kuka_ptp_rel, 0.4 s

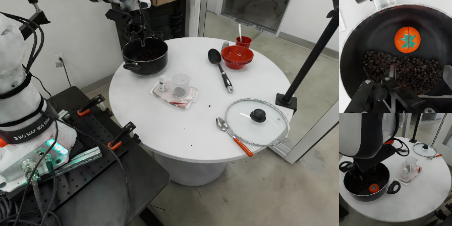R joints 26 33 -1 -115 -1 150 20, 551 266 148, 3 2 -100, -11 99 1, 70. Camera 49 -466 604, 45 48 -76, 69 -72 -4

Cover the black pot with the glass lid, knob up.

PTP_REL {A1 0.31, A2 0.28, A3 -0.28, A4 0.06, A5 -0.32, A6 0.20, A7 0.22}
